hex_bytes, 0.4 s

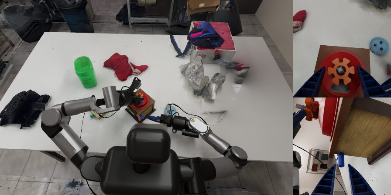R 7 949 471, -95 13 29, 19 96 19, 23. L -52 860 579, 44 71 55, 79 -1 -62, 62. Camera 1051, 0 83 55, 100 0 0

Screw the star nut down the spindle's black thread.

800800800800800800C5F8047FC7FC8117FF813CBA
